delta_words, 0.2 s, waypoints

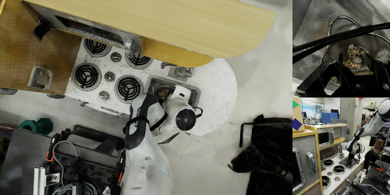R 90 920 28, -9 97 21, -94 -1 -35, 49. Camera 887, 0 100 4, 100 0 0

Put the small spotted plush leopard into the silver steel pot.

R away 1 tipaway 0 open 1
